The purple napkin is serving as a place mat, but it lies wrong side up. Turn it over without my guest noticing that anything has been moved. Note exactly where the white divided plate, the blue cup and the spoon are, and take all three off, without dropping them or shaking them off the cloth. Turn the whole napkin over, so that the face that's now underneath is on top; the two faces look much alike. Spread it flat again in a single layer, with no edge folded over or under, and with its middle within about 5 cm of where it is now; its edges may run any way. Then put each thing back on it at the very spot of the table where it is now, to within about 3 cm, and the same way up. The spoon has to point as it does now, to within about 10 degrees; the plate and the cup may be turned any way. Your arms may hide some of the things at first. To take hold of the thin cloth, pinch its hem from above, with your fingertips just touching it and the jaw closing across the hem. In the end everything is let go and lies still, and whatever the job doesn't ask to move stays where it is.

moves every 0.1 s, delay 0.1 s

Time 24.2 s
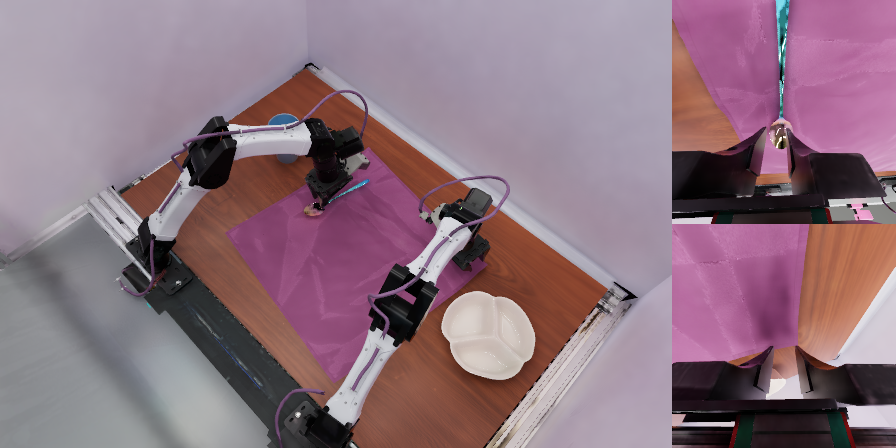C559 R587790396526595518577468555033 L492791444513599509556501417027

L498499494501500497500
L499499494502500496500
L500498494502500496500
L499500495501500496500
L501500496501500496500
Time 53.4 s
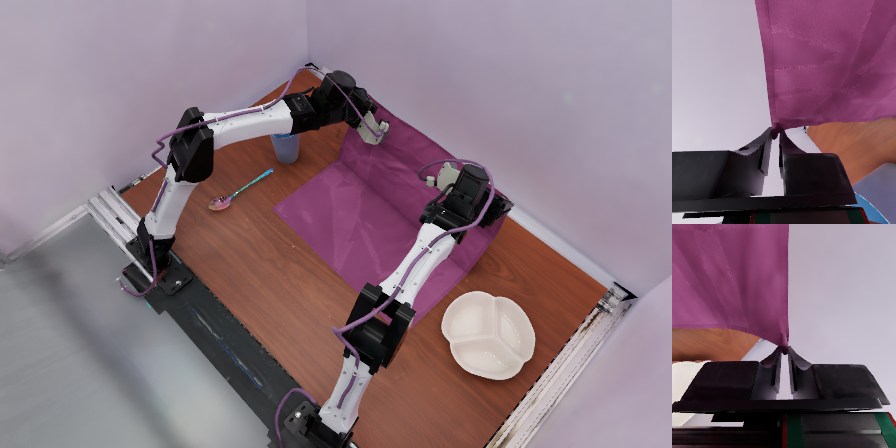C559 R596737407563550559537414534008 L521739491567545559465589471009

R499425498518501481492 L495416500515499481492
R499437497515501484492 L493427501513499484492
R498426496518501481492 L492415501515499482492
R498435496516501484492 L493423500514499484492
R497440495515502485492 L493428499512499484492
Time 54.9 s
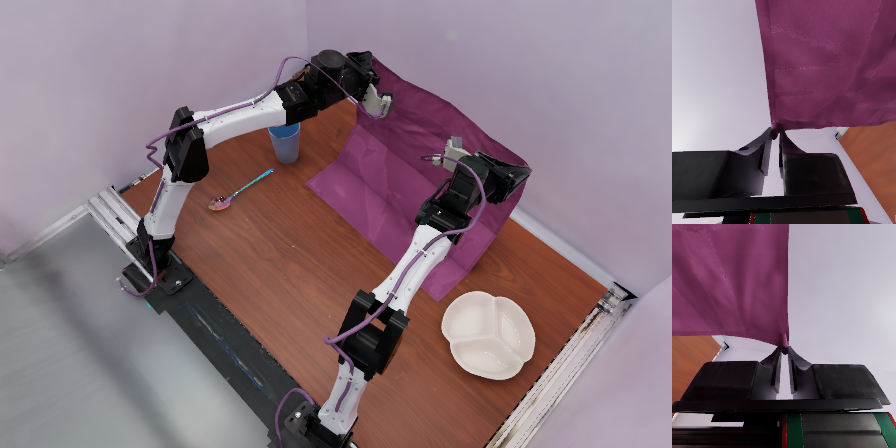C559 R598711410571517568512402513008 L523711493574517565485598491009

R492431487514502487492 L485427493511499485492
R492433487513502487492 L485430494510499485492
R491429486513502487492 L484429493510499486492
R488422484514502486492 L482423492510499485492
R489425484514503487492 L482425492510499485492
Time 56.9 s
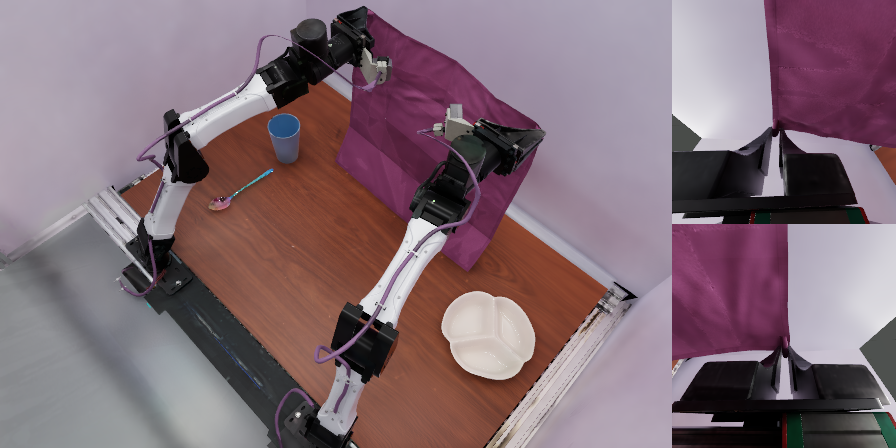C559 R593679407572495569496400498008 L519679490575495566502600506009

R489461482509502493492 L481458488505500491492
R492468485508502494492 L485466491505500492492
R497481492505502496492 L491479496503499494492
R502497499 L499494501502499498492
R506508504 L503506505
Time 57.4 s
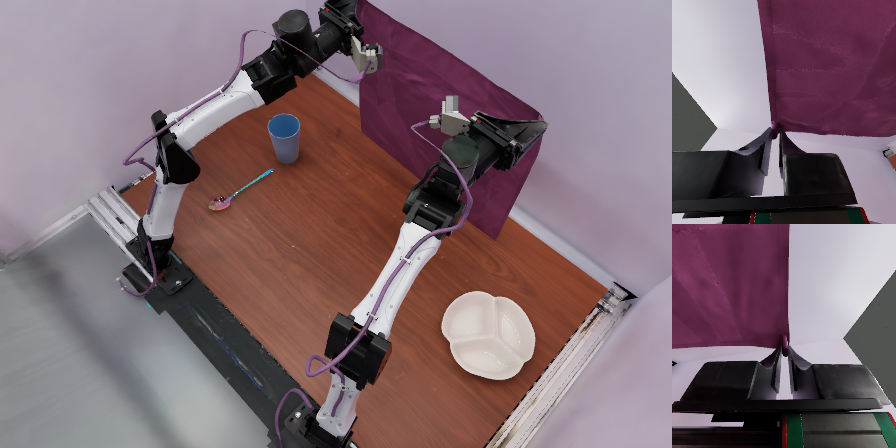C559 R589666401572484568489401489008 L514666485574485565511599511009

R506511505 L504510506
R506511505 L504510505
R505511505 L505510504
R505511506 L506510504
R504510506 L505510504
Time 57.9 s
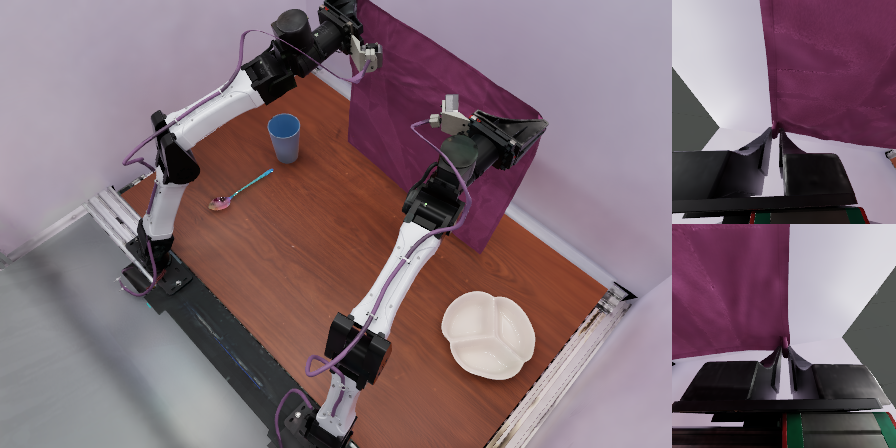C559 R589666401572484567488401489008 L513665485574484565511599512009

R503508504 L505510504
R501505502 L504508503
L502504501
L501502500
hold
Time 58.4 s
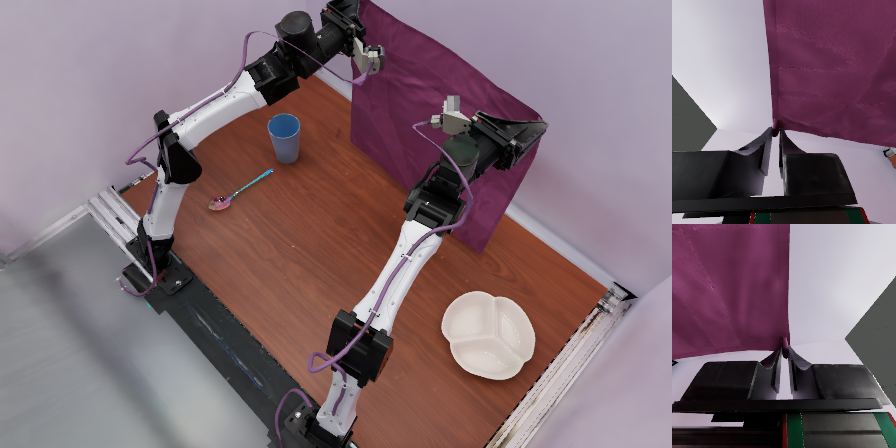C559 R590668403573485567489401490008 L515667486574485566509599511009

hold
hold
hold
hold
hold
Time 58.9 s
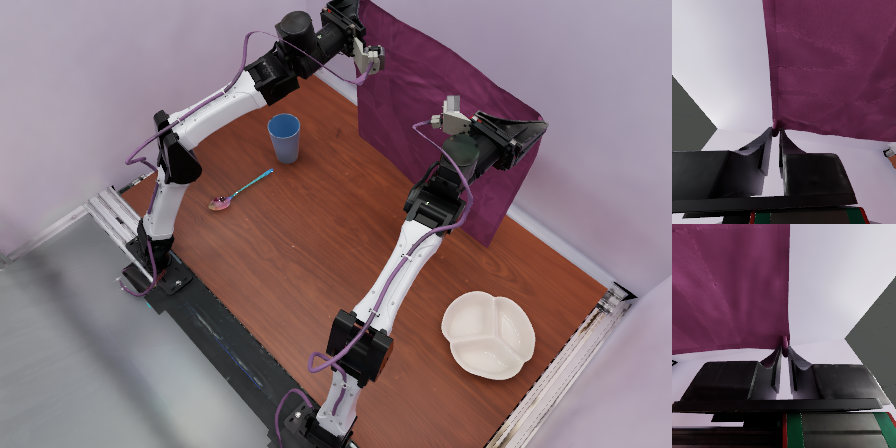C559 R590668403573485567489401490008 L515667486574485566509599511009

hold
hold
hold
hold
hold
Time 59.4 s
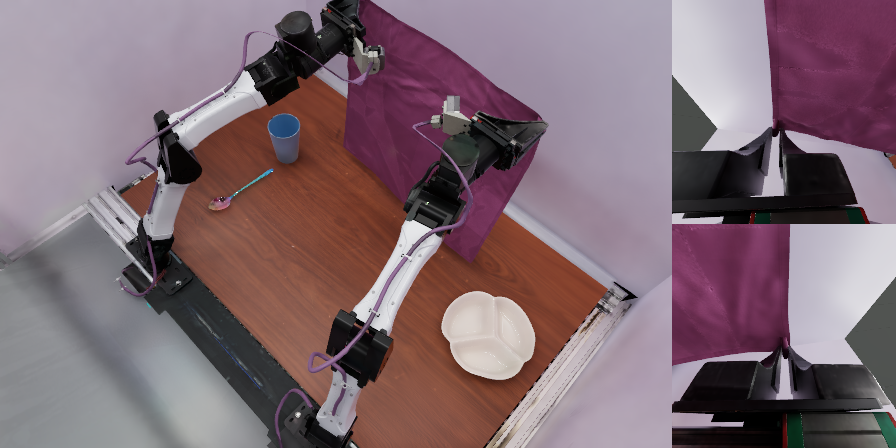C559 R590668403573485567489401490008 L515667486574485566509599511009

hold
hold
hold
hold
hold
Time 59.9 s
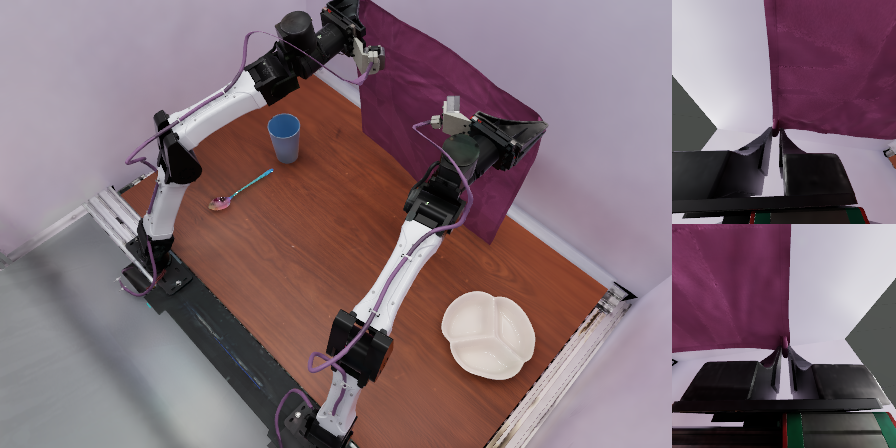C559 R590669403573486567489401491008 L515667486574485566509599511009

hold
hold
hold
hold
R499498499
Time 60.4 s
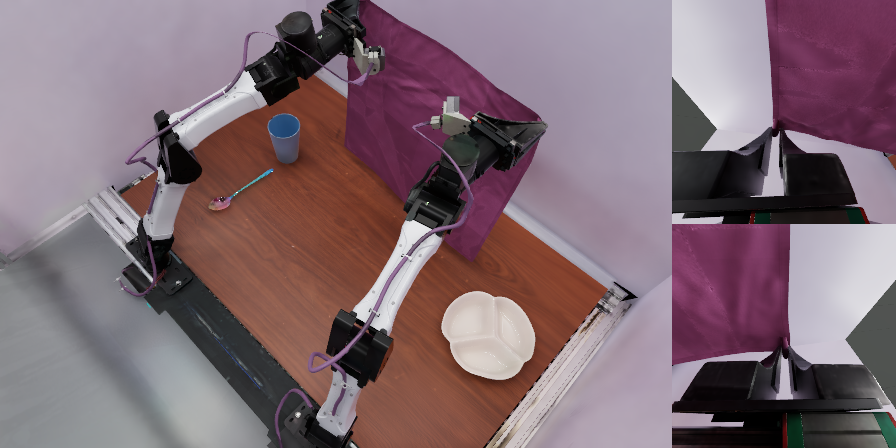C559 R590669403573486567489401491008 L515668486574486566509599511009

R499497499
R499498499
R500498500
hold
hold
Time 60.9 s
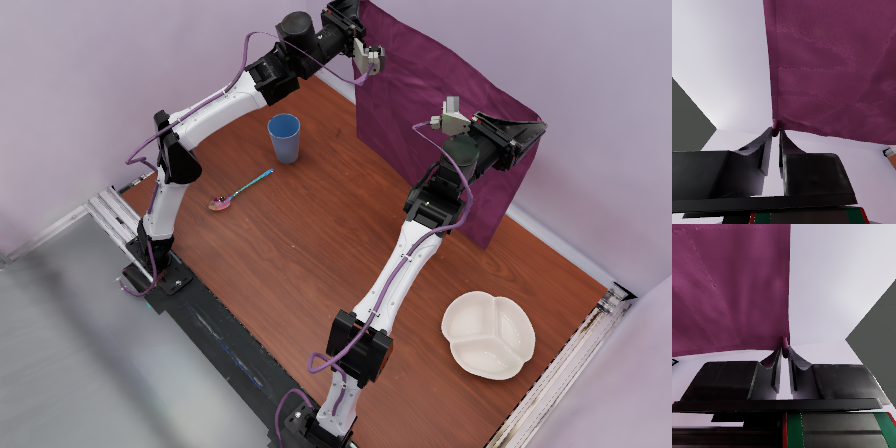C559 R590669403573486567489401491008 L515668486574486566509599511009

hold
hold
R500498500
R500498499
hold
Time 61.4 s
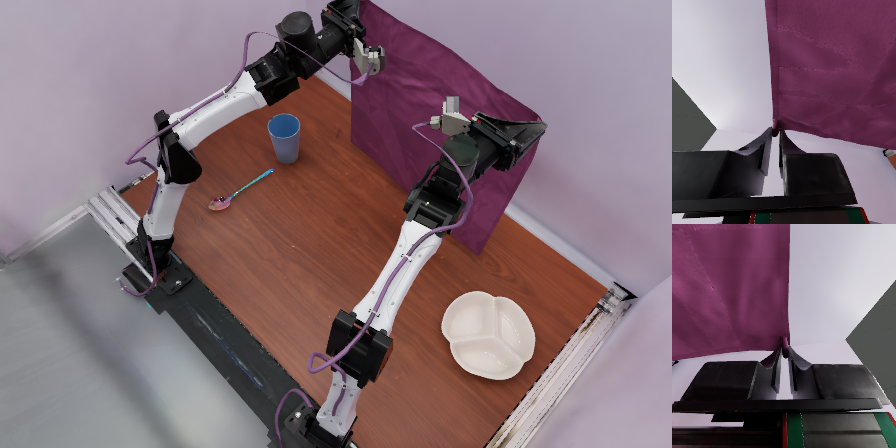C559 R590669403573486567490401491008 L515668486574486566509599511009

hold
hold
R500498499
hold
hold
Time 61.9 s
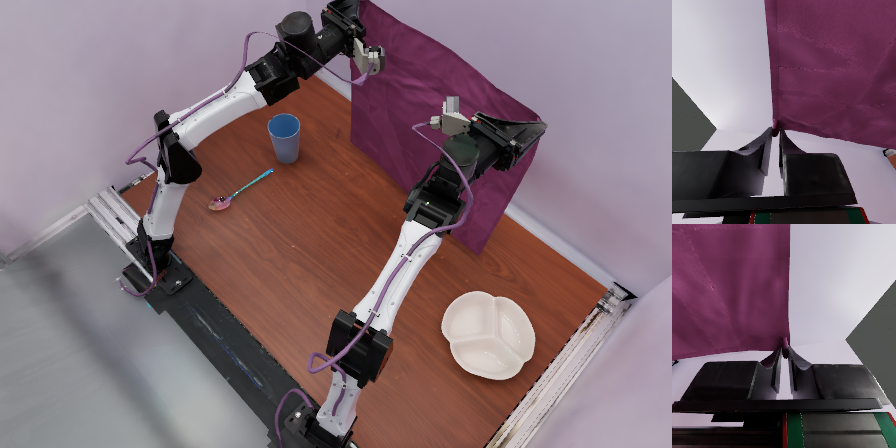C559 R590669403573486567490401491008 L515668486574486566509599511009

hold
hold
hold
hold
hold
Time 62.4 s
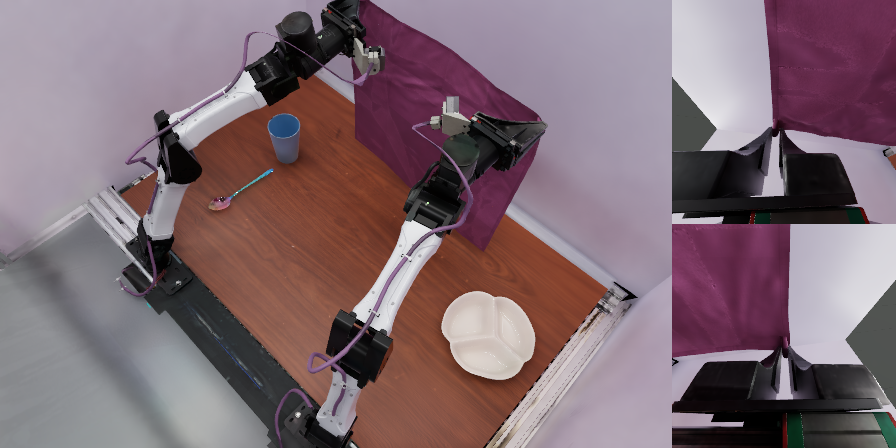C559 R590669403573486567490401491008 L515668486574486566509599511009

hold
hold
hold
hold
hold
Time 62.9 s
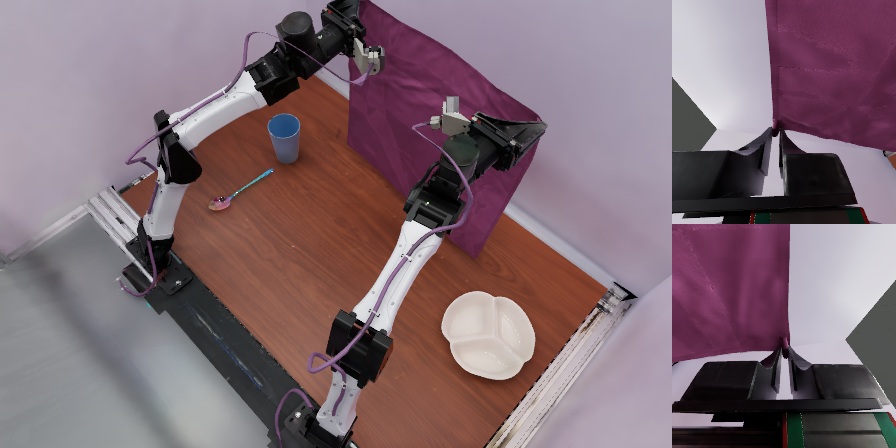C559 R590669403573486567490401491008 L515668486574486566509599511009

hold
hold
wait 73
R502500499 L498500502
R503500497 L497500504
R503500497 L497500503
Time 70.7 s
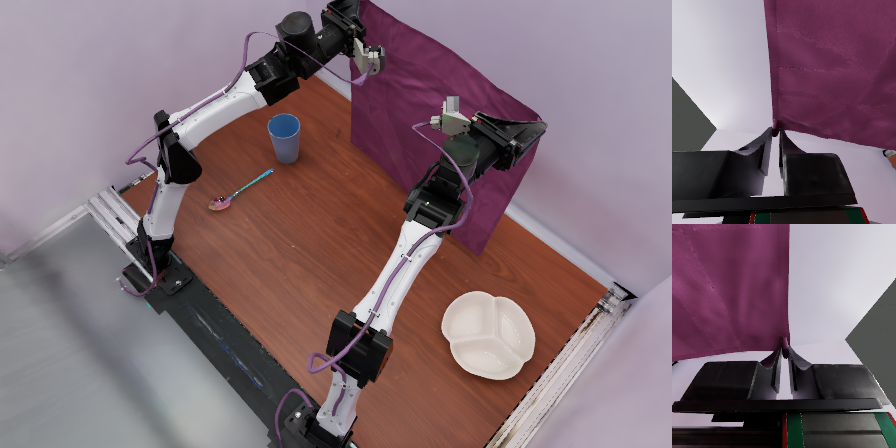C559 R590669403573486567489401491008 L515668486574486566509599511009

R503500497 L497500502
R502501498 L497500503
R502502499 L497500503
R502502499 L496500503
R502502499 L496500503
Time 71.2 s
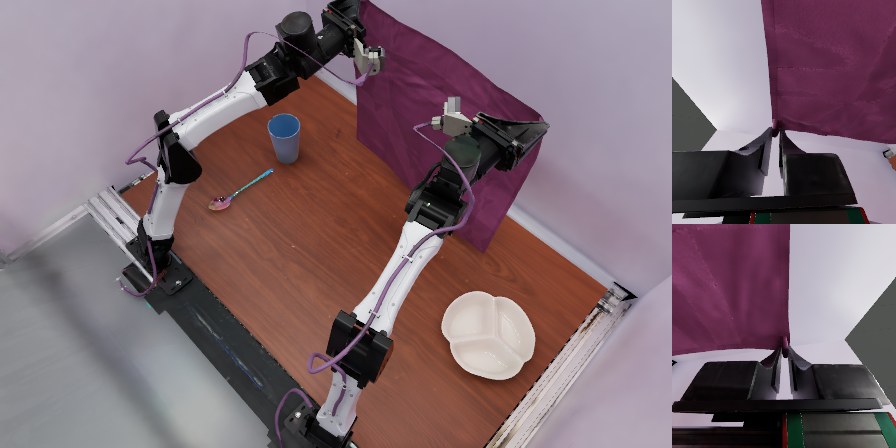C559 R590668402572486568489401491008 L515668486575486565509599511009

R501502499 L497500503
R501502499 L496499503
R501502499 L496498503
R501502499 L496498502
R501502499 L496498502
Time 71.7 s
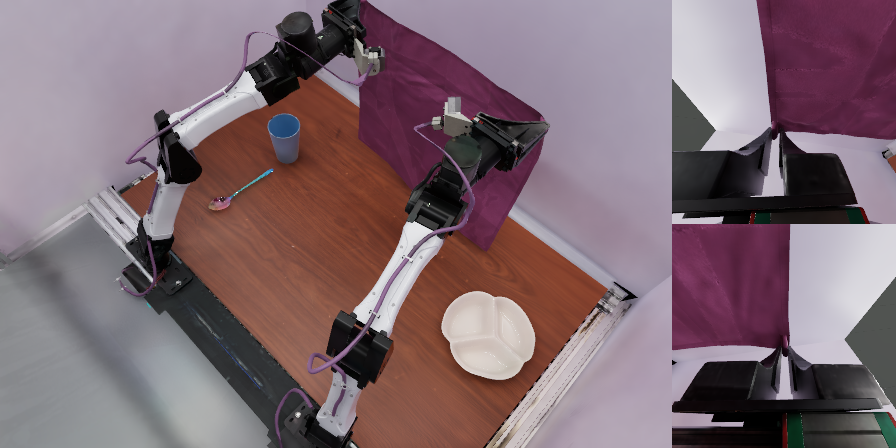C559 R590668402572485568489401491008 L515668486575486565509599511009

R501503499 L497498501
R502503499 L497498501
R502503500 L497498501
R502504500 L497498501
R502504500 L497499500
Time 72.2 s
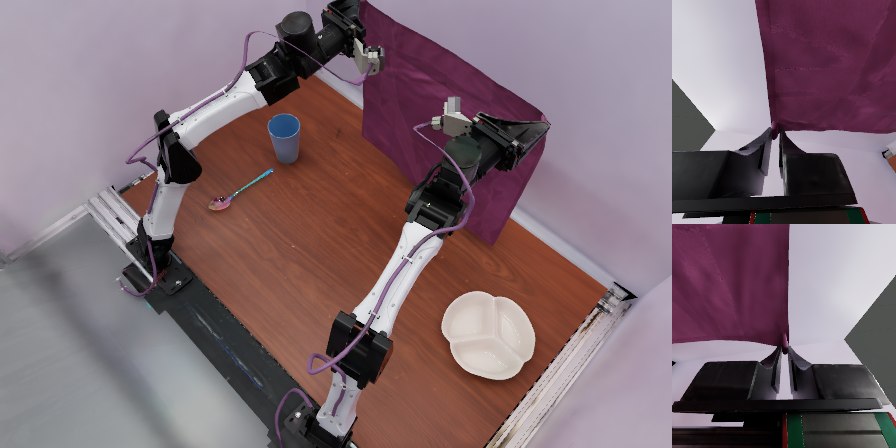C559 R590668402572485568489401490008 L515668486575486565510599511009

R502504500 L497499500
R502503500 L498499500
R501502500 L498498500
L498498500
L498498500
